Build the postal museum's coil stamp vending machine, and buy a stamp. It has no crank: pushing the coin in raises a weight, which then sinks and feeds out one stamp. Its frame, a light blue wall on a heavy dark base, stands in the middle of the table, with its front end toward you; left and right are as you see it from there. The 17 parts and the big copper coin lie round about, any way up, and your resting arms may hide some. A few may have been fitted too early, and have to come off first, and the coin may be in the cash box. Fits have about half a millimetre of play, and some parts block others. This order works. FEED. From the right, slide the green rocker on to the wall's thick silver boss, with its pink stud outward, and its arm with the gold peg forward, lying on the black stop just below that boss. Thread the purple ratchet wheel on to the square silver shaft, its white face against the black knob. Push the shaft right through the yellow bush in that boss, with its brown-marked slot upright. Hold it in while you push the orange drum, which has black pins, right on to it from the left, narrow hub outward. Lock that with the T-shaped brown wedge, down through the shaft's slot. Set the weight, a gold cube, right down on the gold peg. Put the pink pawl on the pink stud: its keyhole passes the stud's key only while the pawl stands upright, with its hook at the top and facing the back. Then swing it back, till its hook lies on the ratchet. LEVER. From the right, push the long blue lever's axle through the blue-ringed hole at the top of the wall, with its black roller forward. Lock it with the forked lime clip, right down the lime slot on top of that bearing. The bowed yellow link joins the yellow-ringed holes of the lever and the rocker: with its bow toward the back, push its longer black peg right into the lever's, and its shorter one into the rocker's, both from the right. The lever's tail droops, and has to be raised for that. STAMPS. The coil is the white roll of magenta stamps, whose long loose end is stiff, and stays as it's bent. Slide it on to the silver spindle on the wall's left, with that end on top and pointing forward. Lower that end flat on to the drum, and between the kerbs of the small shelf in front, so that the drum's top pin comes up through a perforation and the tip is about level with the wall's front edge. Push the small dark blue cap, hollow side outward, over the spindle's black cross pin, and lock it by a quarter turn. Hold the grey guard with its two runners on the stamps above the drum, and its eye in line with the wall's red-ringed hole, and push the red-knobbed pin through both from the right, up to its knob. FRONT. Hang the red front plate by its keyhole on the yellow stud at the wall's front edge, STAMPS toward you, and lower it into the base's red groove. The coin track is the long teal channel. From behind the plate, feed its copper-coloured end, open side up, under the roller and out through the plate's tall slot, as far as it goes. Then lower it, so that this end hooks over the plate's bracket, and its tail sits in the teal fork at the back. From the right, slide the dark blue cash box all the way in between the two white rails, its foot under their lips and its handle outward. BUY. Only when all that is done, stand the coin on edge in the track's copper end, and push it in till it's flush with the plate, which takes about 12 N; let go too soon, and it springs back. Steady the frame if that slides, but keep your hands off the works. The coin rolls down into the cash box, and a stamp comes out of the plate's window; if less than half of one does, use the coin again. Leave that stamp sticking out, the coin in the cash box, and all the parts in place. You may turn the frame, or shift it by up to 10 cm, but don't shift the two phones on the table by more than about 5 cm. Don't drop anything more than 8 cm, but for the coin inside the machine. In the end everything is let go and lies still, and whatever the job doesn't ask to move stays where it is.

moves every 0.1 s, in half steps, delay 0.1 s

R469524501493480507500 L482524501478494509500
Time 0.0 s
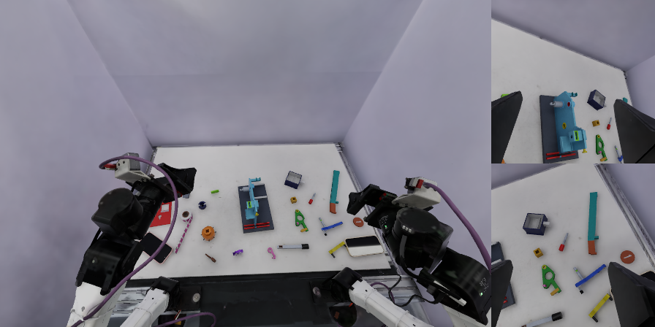C552 R588625317521529593595516473095 L453615333517510598583445491095

R437550500486458512500 L461548502455490515500
R423572498481448517500 L439550504438482518500
R422574494485444520500 L423538500434480520500
R436560494491454519500 L423530490435482514500
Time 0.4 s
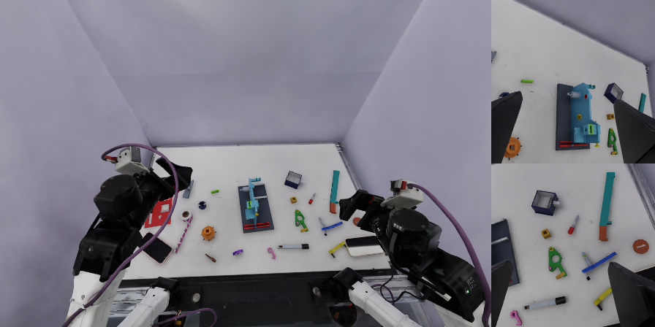C552 R582635317508539592597518484095 L447620336508529595586449508095

R450548496495464515500 L425524478438482510500
R462518500502474512500 L437518478450486506500
R473496504507482507500 L449504478465488503500
R483480507509488506500 L471500477480496501500
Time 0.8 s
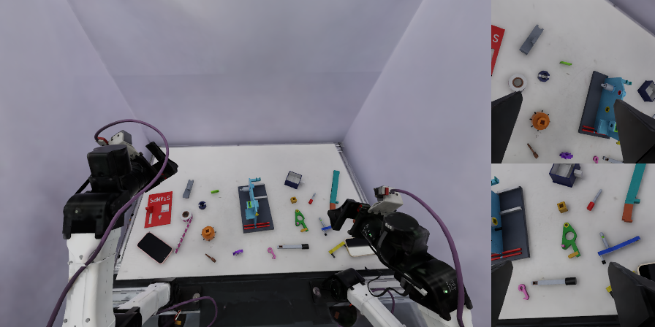C552 R577645315492547588597524496095 L434623339494555583585459533095

R491478509512492502500 L489496480488500500500
R494478509510496502500 L501496482496504499500
R496480510510498502500 L504490486
R499482508510498502500 L504486490
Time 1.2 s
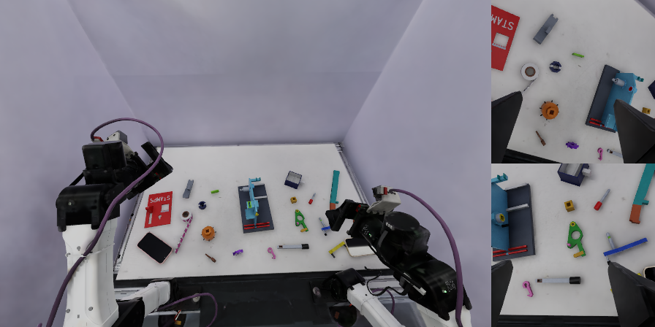C552 R575645315488546588597525499095 L431624337492562578584462539095

R499486504508500501500 L503486492
R502490502 L501484494
L501486496
L501488496
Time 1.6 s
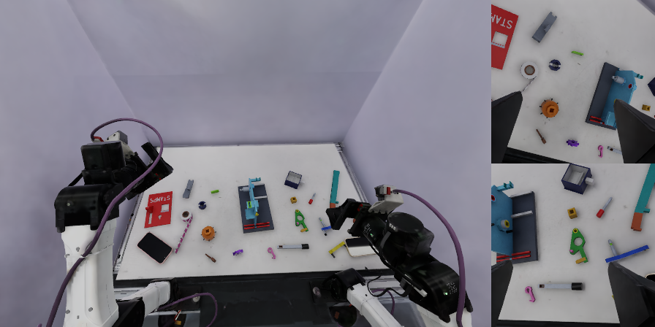C552 R575643316487542590596526501095 L432623337493562578585462537095

L500494498
L500496498
hold
hold
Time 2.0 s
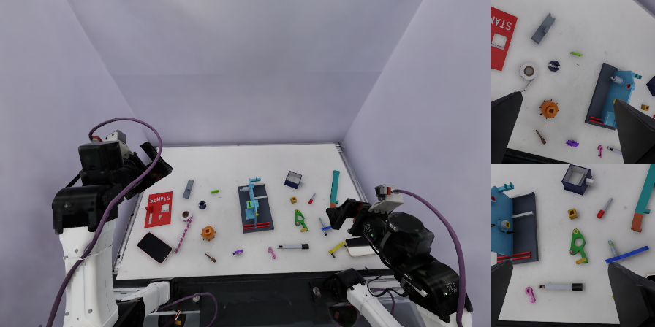C552 R575643316487542590596526501095 L432622336493561579585462537095

hold
hold
hold
hold
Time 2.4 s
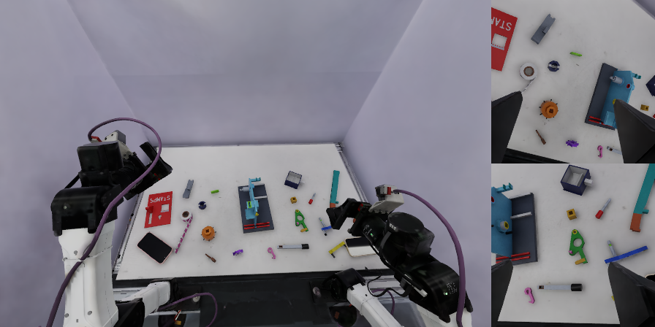C552 R575643316488542590597526500095 L432622336493561579585462536095

hold
R485524520497492493488
R472546538498484488488
R457594554491474480478
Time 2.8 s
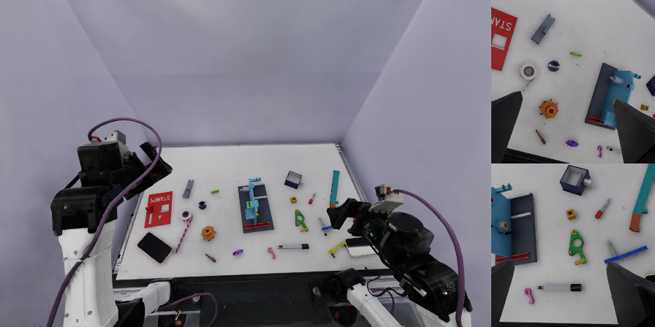C552 R575644317488543590597525501088 L432622336493561579585462536095

R447626562486470475486
R445646554484466473477
R440652543484462473486
R445652528488460476477
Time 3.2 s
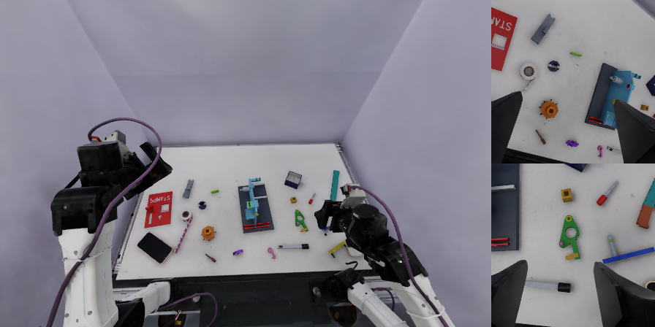C552 R569667324484556581599513510062 L432622336493561579585462536095

R451650516489460478486
R456638507493462483478
R461626504494466487487
R470600511495476493491
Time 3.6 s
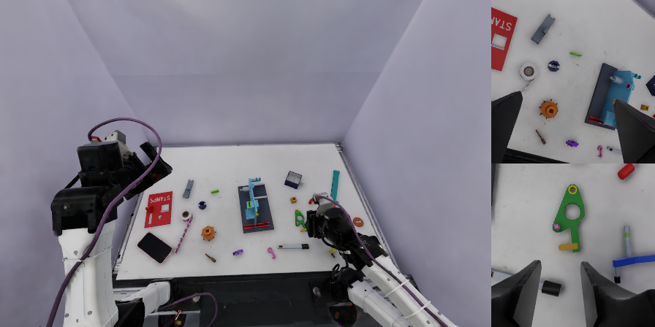C552 R564694325481569570597501525037 L432622336493561579585462536095

R477584519495484495500
R480544521500490500500
R483514518505492505500
R486494512509494508500
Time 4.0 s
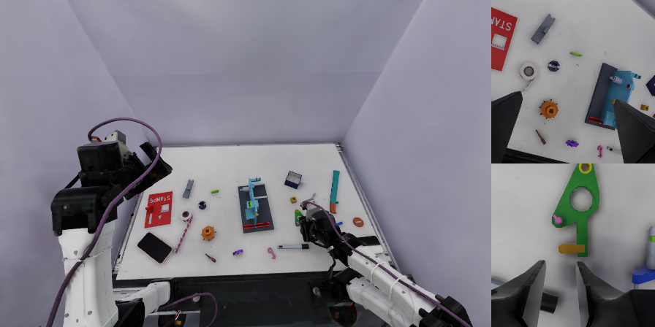C552 R563709325481575563595498532032 L432622336493561579585462536095

R486488510509494508500
R489496502503494505500
R492502497
R495502495
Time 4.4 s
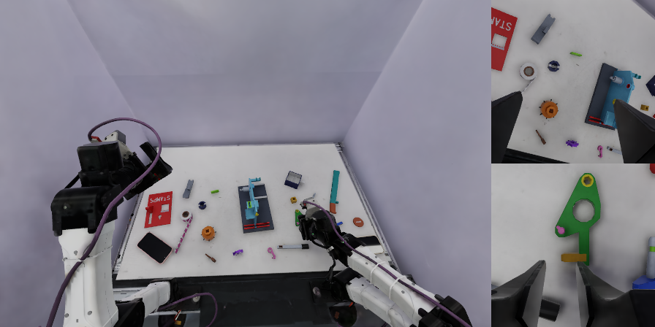C552 R561707327478572566594498533032 L432622336493561579585462536095

R497502495
hold
hold
hold
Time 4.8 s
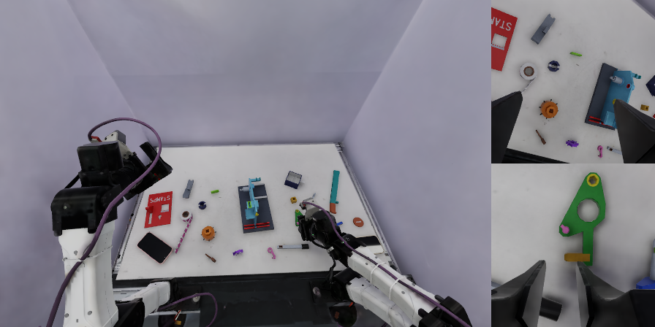C552 R560708326476572565594499535032 L432622336493561579585462536095

hold
R496506512502502502500
R492512523504502503500
R489520531
R491522533503502505500
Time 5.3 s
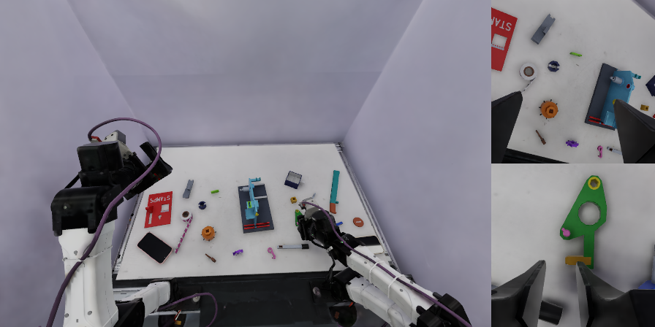C552 R560709327476572565594500535032 L432622336493560579585462536095

R493520531503502505500
R495516530503504505500
R495510521
R495508519
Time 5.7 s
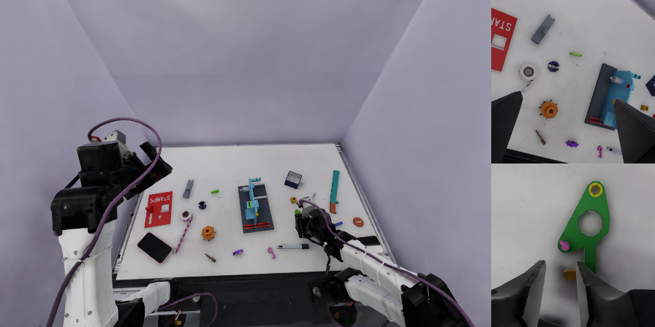C552 R559713330476572565594500534032 L432622336493560579585462536095

R495508519
R497508518
R497512518
R497510518
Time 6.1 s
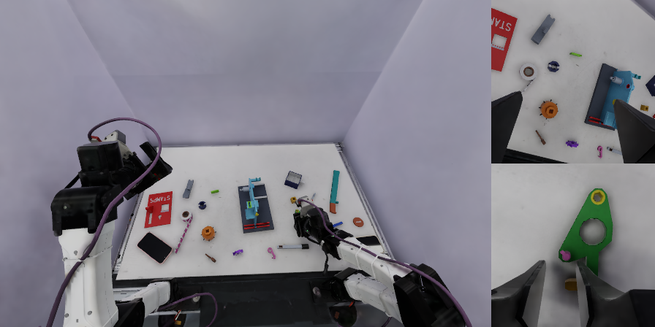C552 R558715332476572565594501534032 L432622336493560579585462536095

R497510518
R500506514
R500500512
R501498508
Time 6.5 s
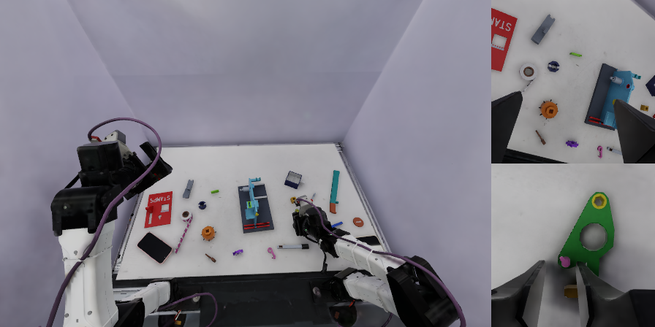C552 R557716334476572565594501534032 L432622336493560579585462536095

R501500506
R503500507
R503500505
R501500504
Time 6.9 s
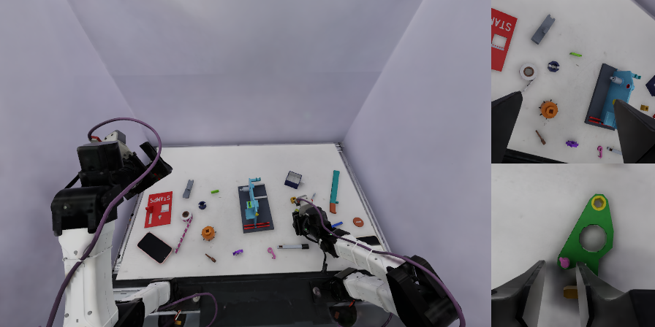C552 R558716334476571566594501534032 L432622336493560579585462536095

hold
R500500502500500500468
R500498502502500500468
R499496504502500500480
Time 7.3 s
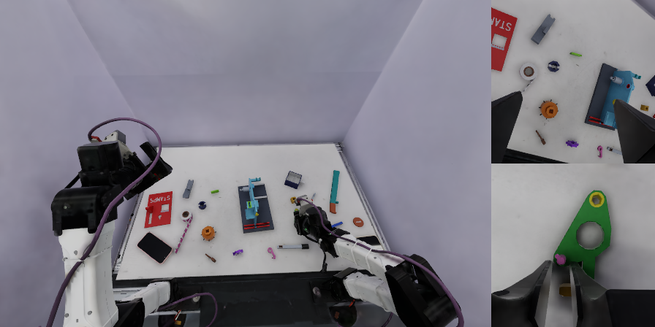C552 R558717334476572565594501534010 L432622336493560579585462536095

hold
hold
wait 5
R500498502500500500531
R500498500500500500531
